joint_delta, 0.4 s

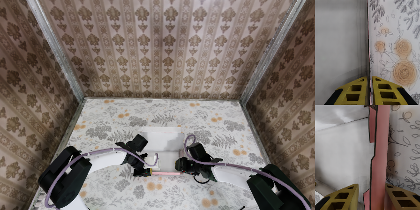R joints 32 87 32 -2 -15 40, 256 -99 24, 31 49 -81, 1 -86 -51, 28. L joints -36 98 51 -27 26 49, 222 53 30, -7 -50 -86, -100 1 8, 1. Camera -81 7 856, 67 2 -74, 3 -100 0

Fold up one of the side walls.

R593489542441689544501 L496492482522488494499
